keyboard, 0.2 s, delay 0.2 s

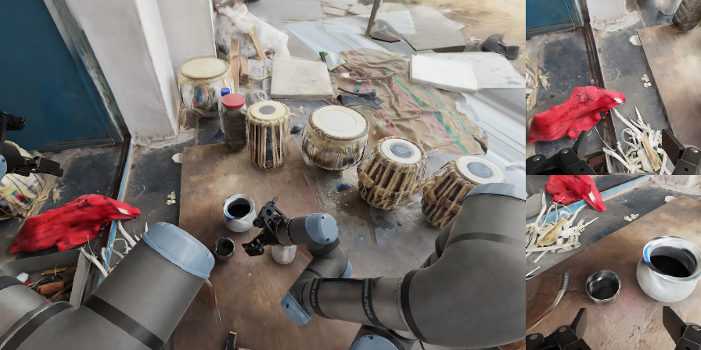R -34 785 471, -62 71 35, 50 0 87, 87. L -573 518 498, 3 87 48, 100 -2 -3, 87. Camera 938, 1 72 69, 100 -1 0

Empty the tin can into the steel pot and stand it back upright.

R> d10 r4 w3 q1 x16
